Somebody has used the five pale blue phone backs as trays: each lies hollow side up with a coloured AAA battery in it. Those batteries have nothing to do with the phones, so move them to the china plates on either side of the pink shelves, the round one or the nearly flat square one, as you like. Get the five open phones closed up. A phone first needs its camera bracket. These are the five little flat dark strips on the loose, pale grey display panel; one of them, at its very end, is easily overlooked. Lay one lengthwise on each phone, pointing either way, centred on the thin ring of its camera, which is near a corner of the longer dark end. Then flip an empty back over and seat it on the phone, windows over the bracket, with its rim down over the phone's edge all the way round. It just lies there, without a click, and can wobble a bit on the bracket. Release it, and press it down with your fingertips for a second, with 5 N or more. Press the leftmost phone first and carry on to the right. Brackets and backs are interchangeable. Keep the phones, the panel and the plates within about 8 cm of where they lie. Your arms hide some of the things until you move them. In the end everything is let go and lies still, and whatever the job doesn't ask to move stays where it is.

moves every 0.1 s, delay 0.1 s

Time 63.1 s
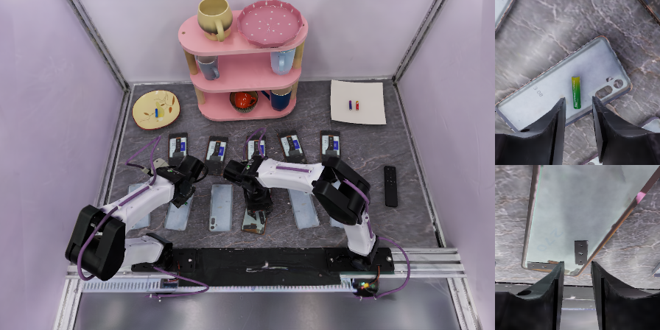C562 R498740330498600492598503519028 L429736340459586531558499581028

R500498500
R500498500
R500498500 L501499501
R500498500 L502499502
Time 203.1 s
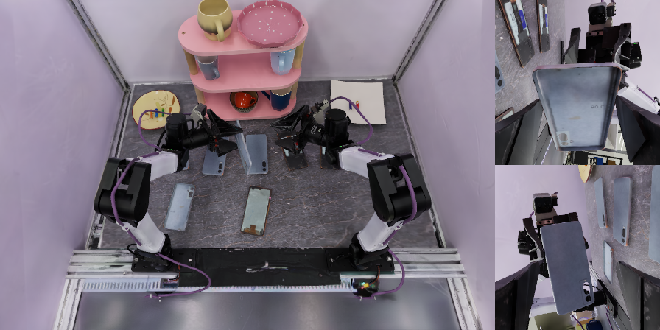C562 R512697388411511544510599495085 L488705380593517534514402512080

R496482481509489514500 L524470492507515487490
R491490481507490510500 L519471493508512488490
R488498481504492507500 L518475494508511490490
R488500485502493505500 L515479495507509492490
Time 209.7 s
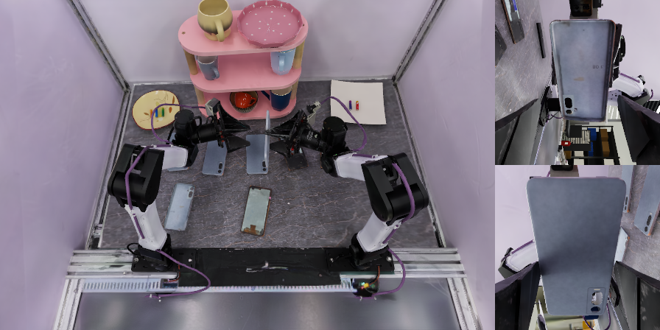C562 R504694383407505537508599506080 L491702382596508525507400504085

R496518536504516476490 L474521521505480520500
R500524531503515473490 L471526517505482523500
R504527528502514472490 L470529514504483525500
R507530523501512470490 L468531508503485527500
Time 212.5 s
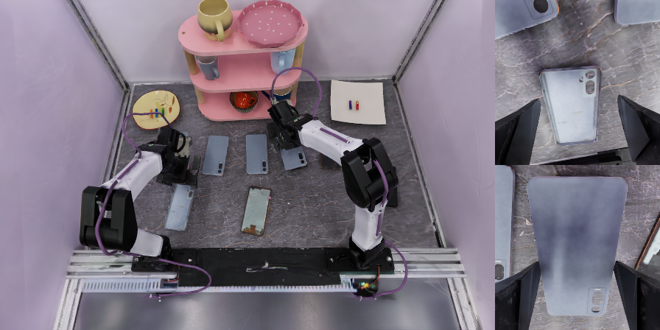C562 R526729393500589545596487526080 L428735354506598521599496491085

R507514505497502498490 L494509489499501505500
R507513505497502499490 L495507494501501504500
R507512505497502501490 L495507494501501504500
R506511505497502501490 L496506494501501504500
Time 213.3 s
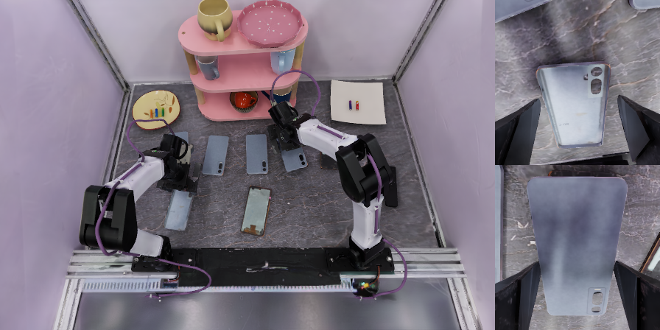C562 R527734394500592540596488527080 L427739351504598519599498489085

R504506504 L497502495
R505506504 L497502495
R505505503 L497501496
R505505503 L497501496
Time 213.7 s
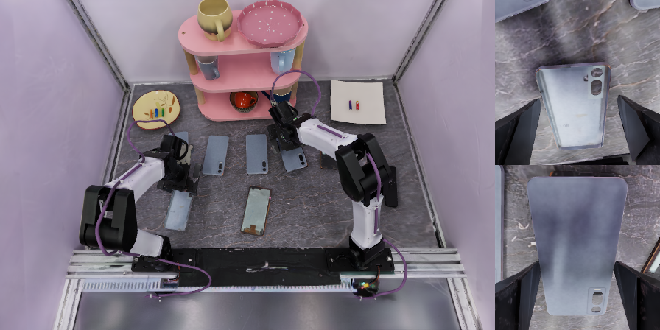C562 R527735394499592540596489527080 L427739351504598520599498489085

R504505502 L497501495
R502503502 L497500496
L498499498
L499498500
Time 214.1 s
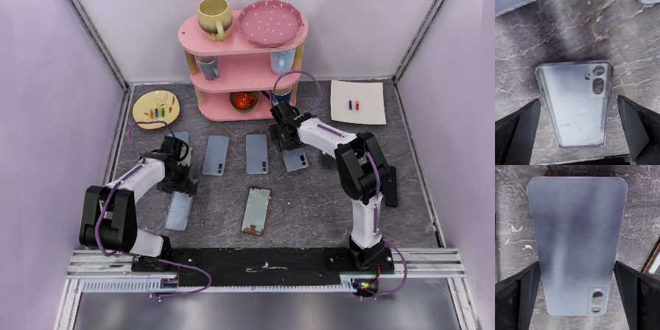C562 R528736394500592539596489526080 L426740350502598520599500489085

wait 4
R501504500 L500502498499500500500
R502507500499500501490 L500504497498500500500
R501507500 L500504497
R502510500498500502490 L500506496496500500500
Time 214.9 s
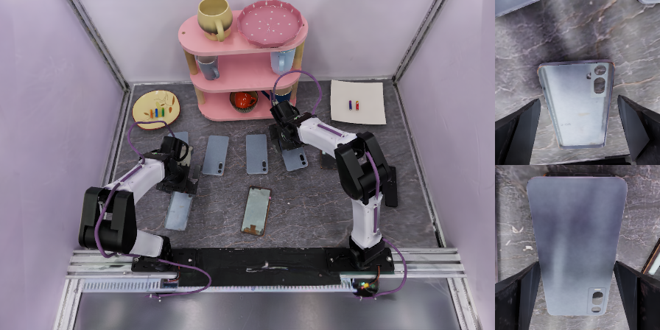C562 R528736395500592539596489526080 L426739350501598520599501489085

R501511500 L500508495495500500500
R501511501497500502490 L499510494494500500500
R502510501496499502490 L499512493494500501500
R501508501497499501490 L499511494494500501500
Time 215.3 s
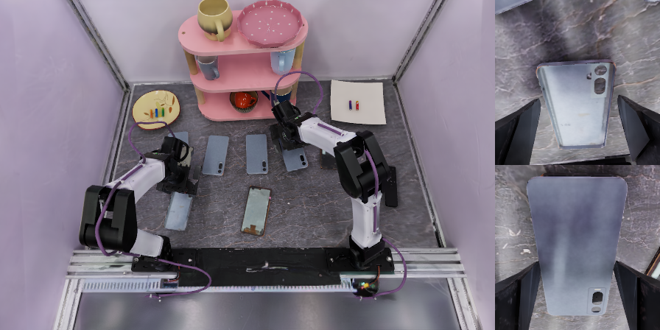C562 R528739395499593536596492525080 L426741350501598518599501489085

R500503501 L499510494495499501500
L499508495495500501500
L500506496496500500500
L500505497497500500500
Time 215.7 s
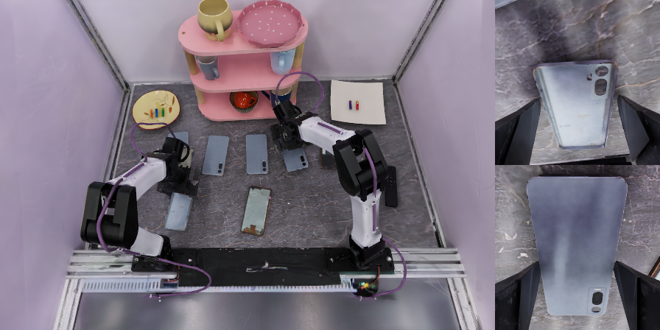C562 R529740396498593535597493525080 L426742349501599516599501489085

L500505497
L499505497
L499504497
L500503498
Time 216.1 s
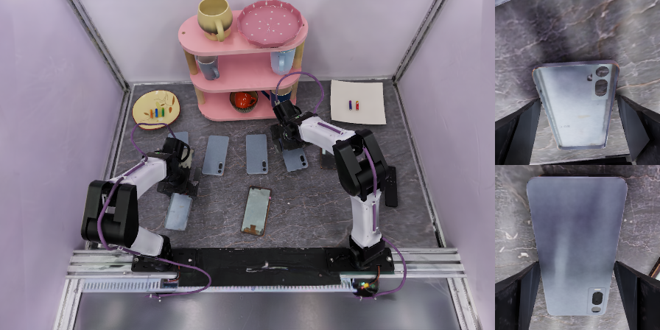C562 R528740396498594535596493526080 L426743348501599514599501489085

hold
hold
hold
hold
R501502501499500501490 L500500500500500500482
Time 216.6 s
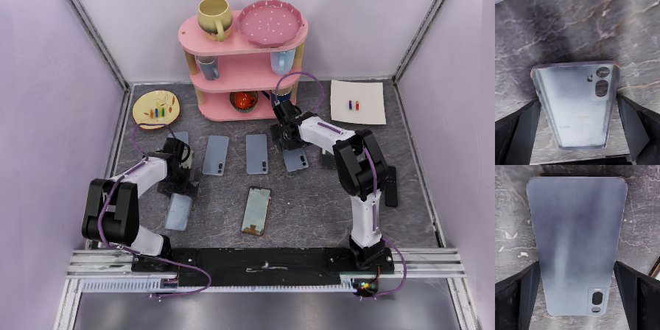C562 R529740395498594535596493526080 L426743348500599513599501489085

R502503503 L499500500500500500482
R503503504498500501490 L499500500500500500487
R505504505 L500500500500500500488
R506503505498501502490 L500490499500500500488
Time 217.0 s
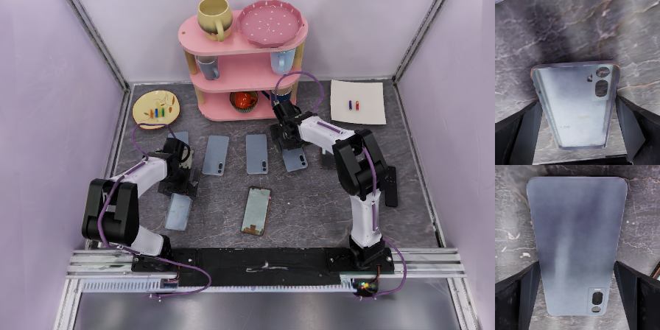C562 R528740396496594534596494527080 L426743348500599513599501489080

R506503504498501502490 L500480498499500500488
R505503502497501503490 L500470500
R504504502497500503490 L501462504
R503504501497500503490 L501462506503500500490
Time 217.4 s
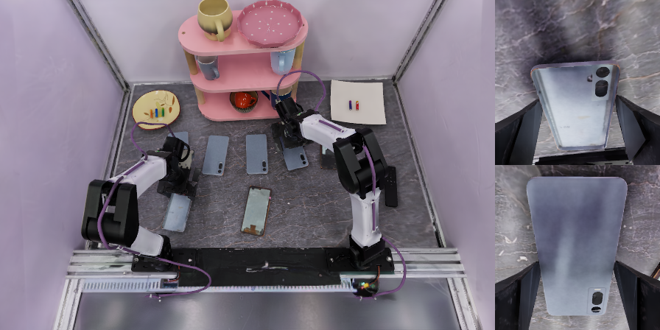C562 R529740397494594533596496527080 L426738348500599511599501489080

R503504501497500502490 L500467503
R503503501497501502490 L500473499
R503503500497501502490 L500476499
R504503500498501502490 L501478501
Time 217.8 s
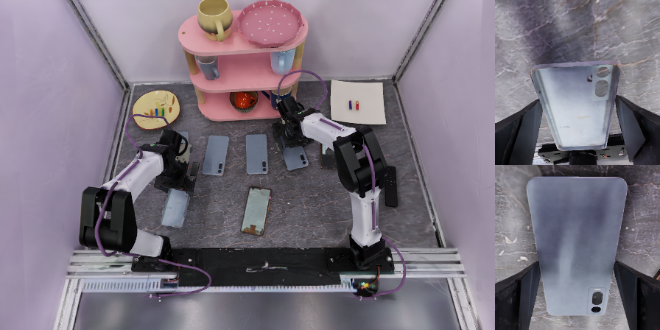C562 R528741397492595530596499527080 L426732348500599511599501489080

R504503500 L501478502
R503503500 L501479502
R502503500498500501490 L501479503503500499490
R501504500498500502490 L501482503503500499490
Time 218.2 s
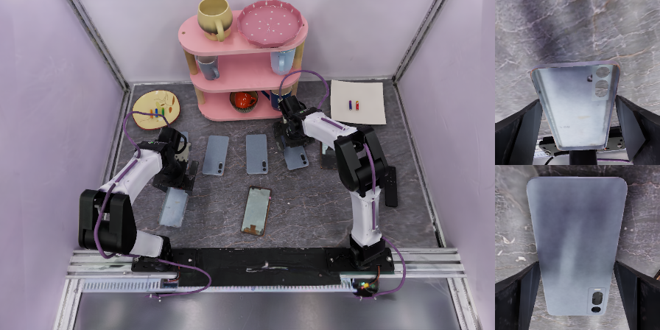C562 R529741397491595529596501527080 L426729347500599510599501489080

R501504500497500503490 L502485504503500499490
R500503500497500503490 L501487504503500499490
R500501500498500503490 L501488505504500499490
L501488506504500499490
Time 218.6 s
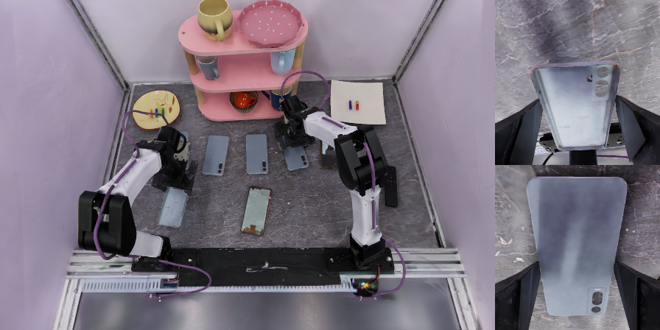C562 R529742397489596526596504526080 L425728347500600510599501489080

L501488506504500499490
L501489506504500499490
L501493503
L501498500
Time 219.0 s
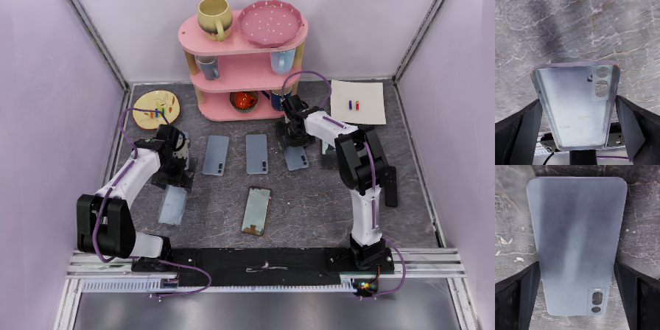C562 R529742397488596526596505526080 L426725349500599514599501489080

hold
hold
hold
hold
R500500500500500500514 L505499505502504498490
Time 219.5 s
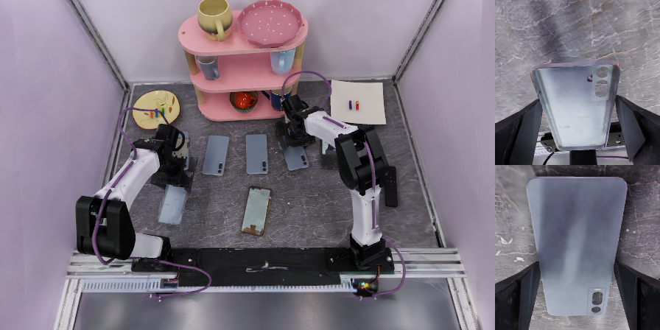C562 R529742397488596526596505526080 L426725348500599514599501489080

R501500500500500500506 L509497510504507496490
R502489500500500500505 L517493518508513493490
R503478500 L524489525511518490490
R501472500496500498500 L529485531515522488490
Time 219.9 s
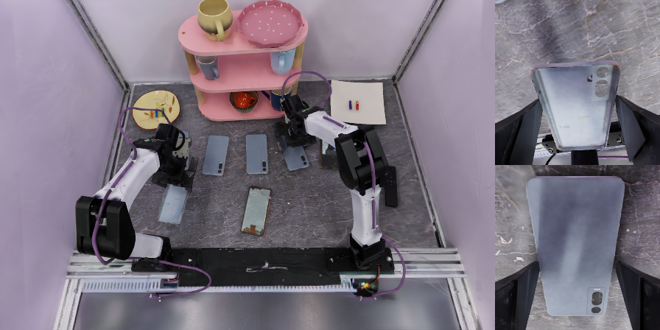C562 R530742397488596525596505526085 L428724351505599516598498482080

R498469500492500497500 L531483534516523487490
R498474499493500498500 L531483534517524488490
R501489492493500497500 L532482534518525488490
R505505483492500497462 L533481533519525488490
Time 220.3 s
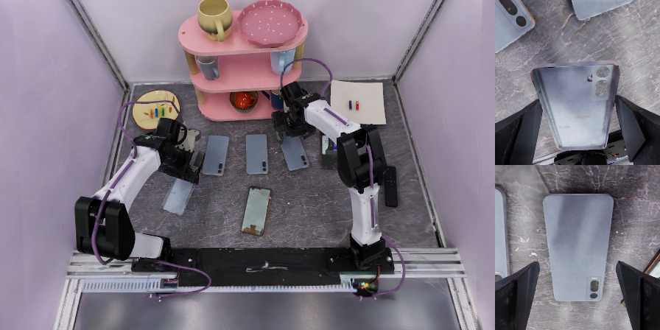C562 R528732400488596524596506526085 L435721359519595526592492463080

R504510486494500497462 L533481532520525488490
R502513491496500499473 L534479532520525489490
R501517493497500499500 L534477531521525489490
R501519493 L535475531522525489490
